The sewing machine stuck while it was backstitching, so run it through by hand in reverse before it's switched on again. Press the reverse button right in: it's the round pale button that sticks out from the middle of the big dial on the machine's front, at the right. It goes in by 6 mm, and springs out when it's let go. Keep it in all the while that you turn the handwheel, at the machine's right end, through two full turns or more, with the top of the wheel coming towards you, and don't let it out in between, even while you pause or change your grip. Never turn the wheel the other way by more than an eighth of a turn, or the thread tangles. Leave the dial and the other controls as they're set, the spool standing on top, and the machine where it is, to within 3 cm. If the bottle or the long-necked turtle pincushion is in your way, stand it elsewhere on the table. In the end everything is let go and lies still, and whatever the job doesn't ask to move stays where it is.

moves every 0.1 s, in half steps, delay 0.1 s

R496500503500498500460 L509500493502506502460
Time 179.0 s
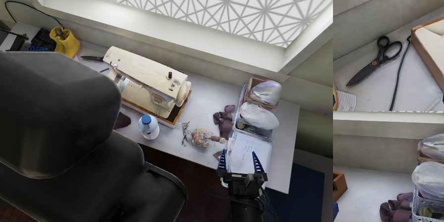C573 R564678264509526596600501491101e493664192 L382678361560559554565503424101e350654263

R493500509498496500460 L518502486501514506460
R481498522496490499460e510480471 L544504470504532513460e468464500
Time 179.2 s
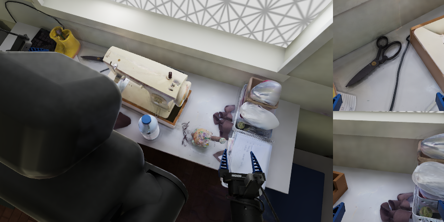C573 R564679264508526596600501491079e493664192 L383678360561559553563505422078e349654263

R472496530494486499460e515474462 L562506458508546519460e457452502
R464500529492482501460 L569512449508550519460
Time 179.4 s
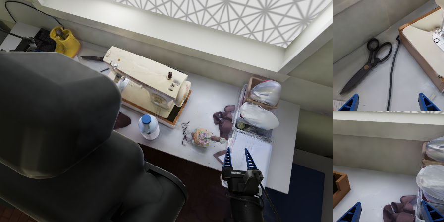C573 R562678267505527596600500495049e494663190 L388679357564561546551510415048e346651263

R466498530494482501460 L571510453512550518460
R470496530494484499474 L573508455514550516476e471466520
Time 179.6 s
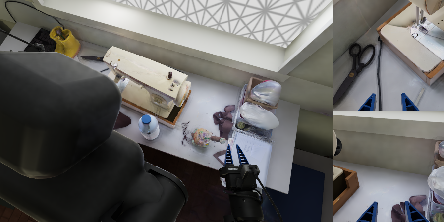C573 R558678270499529596600501501017e495661188 L395680352567565536534516407015e343647265

R469496532494484499492e529470468 L572506457516550516494e464458525
R469496534494484499500e533464462 L569512451516550514500
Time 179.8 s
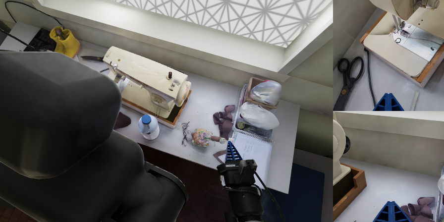C573 R555677274493531595600500507000e499659185 L404680347569567526511525404000e340644268

R464502529490482499500 L571512455519550511500
R466498530492482499500 L574510460521550509500e487488537
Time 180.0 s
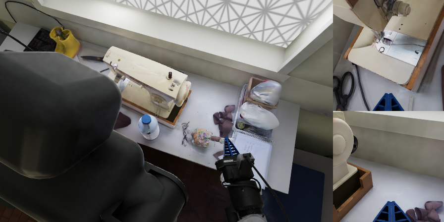C573 R552677277488534593599501513000e502657183 L411682342570569518493532405000e339643271

R467496532494484499500 L574510460523550507500e486486543
R467496534494484497500e536482491 L572512457526550503500
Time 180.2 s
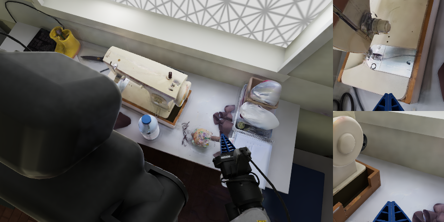C573 R549677279484536592599501517000e504656183 L417683339571569513480537409000e338642274

R469496534494482497500e542478489 L574512460526548500500
R466498530492482499500 L576512462529546498500
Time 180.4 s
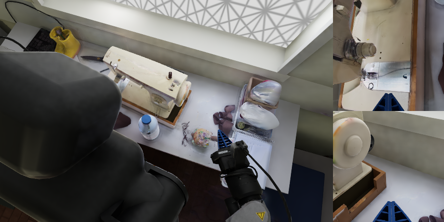C573 R546676283478538590597500524000e508654182 L426684334572569505460547421000e338643278

R467496532494484499500 L576510464531546496500e511518536
R469496532494484497500 L578510464531544492500e515522526
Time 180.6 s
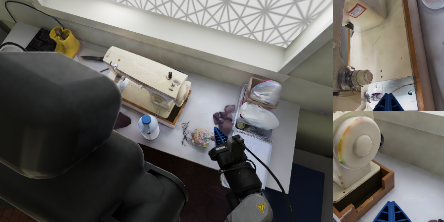C573 R542676286473540587596501529000e512653182 L434686330574568501449556435000e340645281

R469496532494484497500 L576512464532542488500
R467494532495482495500 L578512462534538484500
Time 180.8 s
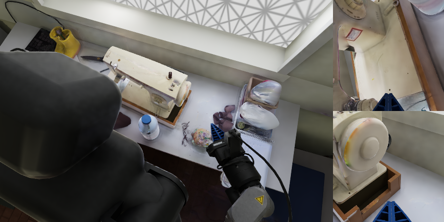C573 R540676289469542585594501534000e516653184 L441687327576565497442565451000e342648283

R467494532497482496500e547486510 L578512464535536480500
R469494532496484497500e547484512 L578512464537532479500
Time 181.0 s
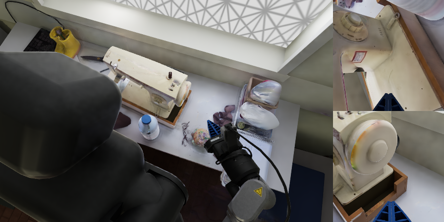C573 R537675292465544583592500538000e519652185 L447688324578562496441572464000e344651283

R467498532494484497500 L575514468537526477500
R467496534495482495500 L578514464540520475500
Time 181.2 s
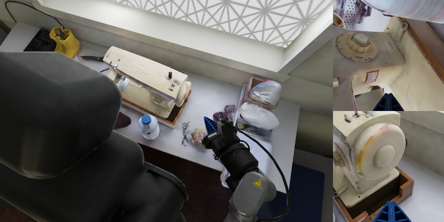C573 R534675296460546579590500544000e524651187 L457690320584555495445583487000e348655280

R467494534494482497500 L577516466540516473500
R474496527496486497500 L563516468531510476500
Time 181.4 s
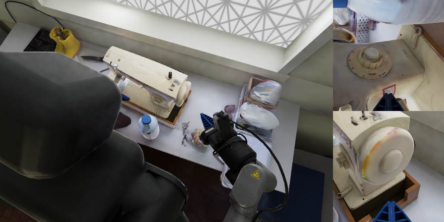C573 R530675299456548576587501550000e528650190 L465691317589546498454588504000e351658276

R481498522496490497500 L550516476527506481500
R488500515496492497500 L532510484518502488500
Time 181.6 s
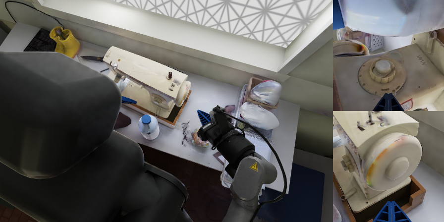C573 R529674301454549574585500552000e531650192 L469692315591541500459590513000e353660273

R491498509498494498500 L519506491509500493500
R496500503 L507504495
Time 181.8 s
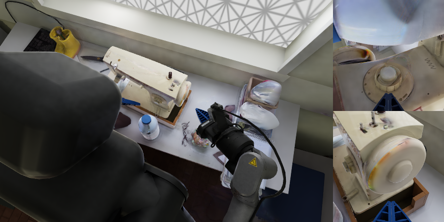C573 R527674302453550573584500555000e532650193 L472693314593538502463591519000e355661271

Re505492495 L502502498
Re505492495
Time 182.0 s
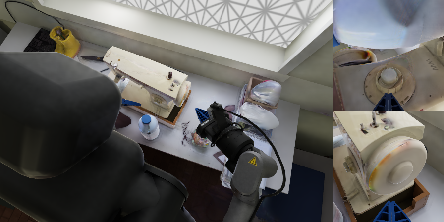C573 R527674302453550573584500555000e533649193 L473693313593537502463591519000e355661271

hold
hold
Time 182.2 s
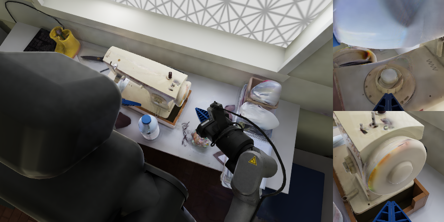C573 R527674302453550572584500555000e533649193 L473693313593537502463591519000e355661271

hold
R495504505 L514506500
R493508509 L528512500
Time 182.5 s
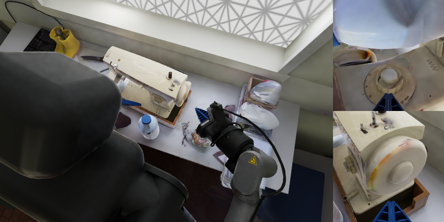C573 R527674302452550572584500555000e533649193 L473693314593537502463591519000e355661271

R487512518 L546516500
R481514524 L558520502
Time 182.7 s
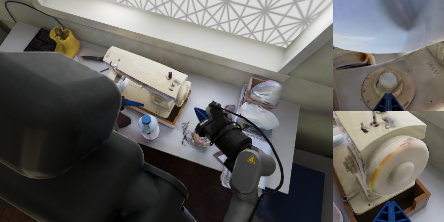C573 R526675303453551572584500555000e533649194 L476695314593538502463591519000e359664271

R476514527 L556518504
R478514527 L548514504
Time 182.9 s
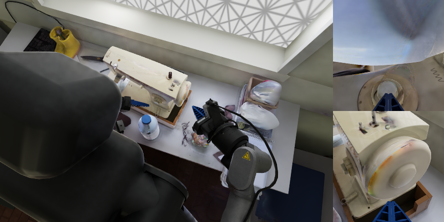C573 R524677306453551572584500555000e533650195 L482697314593538502463591519000e363667272

R478512527 L531508506
R478512525 L521504507
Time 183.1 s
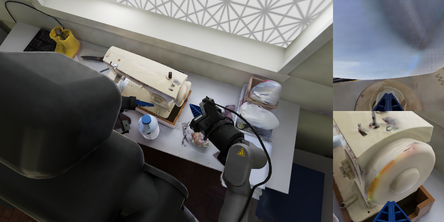C573 R522679309453551572584500555000e533652197 L487698315593537502463591519000e368669273

R479508521 L513502510
R481506518 L509500511
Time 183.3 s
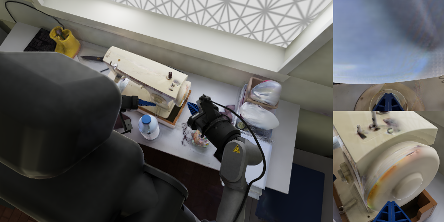C573 R520680311453551572584500555000e533653199 L488699316593537502463591519000e369670274

R484504516 L506500515e499502526
R484502512 L506500515e499500526
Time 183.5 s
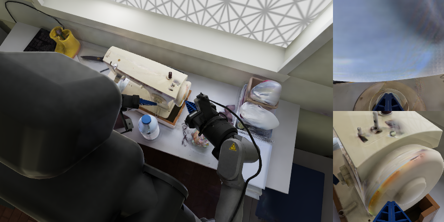C573 R518681312452551572584500555000e533654200 L489699317593537502463591518000e370670276

R487500510 L506498513
R487498508 L506498513
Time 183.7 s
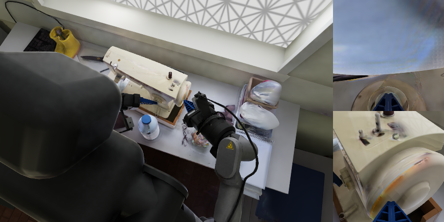C573 R517681313452551572583500555000e533654200 L490699318593538502463591519000e370670278

R489498509 L503498510
R487498506 L501496510
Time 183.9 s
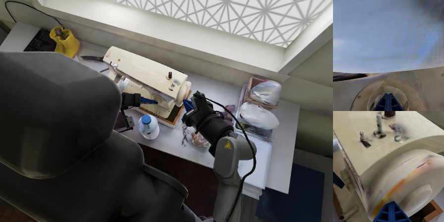C573 R517681314453551572584500555000e533655201 L490699318593538501463591518000e370671278

R487496504 L501496510
R487496504 L501496510
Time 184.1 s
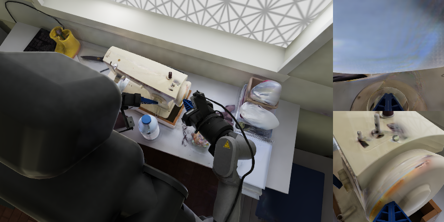C573 R517682314454551572584499554000e533655201 L490699318593538501463591518000e370671278

R485496504 L501496510
R486496502 L501496510
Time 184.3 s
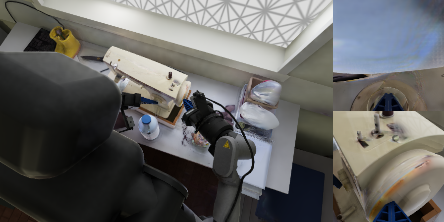C573 R517682314454551572584499554000e533655201 L490699318593538501463591518000e370671278

R486496502 L501496510
R486496502 L501496510
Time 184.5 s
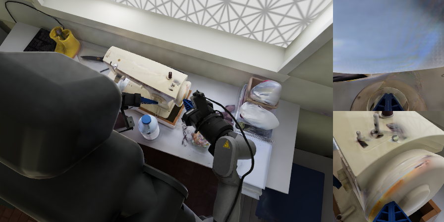C573 R517682314454551572584499554000e533655201 L490699318593538501463591518000e370671278

R486496502 L501496510
R486496502 L501496510
R486496502 L501496510
R486496502 L501496510
R486496502 L501496510
R486496502 L501496510
R486496502 L501496510
R484502498 L501496510
R483510494 L501496510
R479532489 L501496510
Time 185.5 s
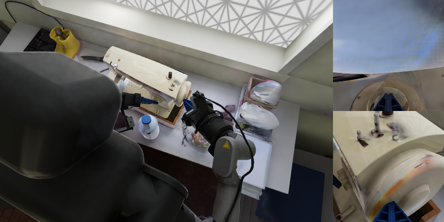C573 R517682314454551573584498554000e532655200 L490699318593538501463591518000e370671278

R480552487 L501496510
R486562500 L501496510
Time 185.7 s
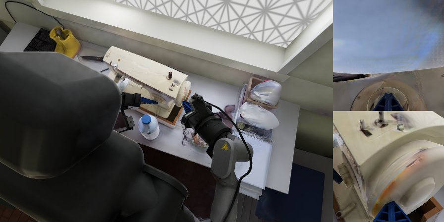C573 R516687313454551573584498554000e530656199 L490699318593538501463591518000e370671278

R492564513 L501496510
R502554533 L501496510
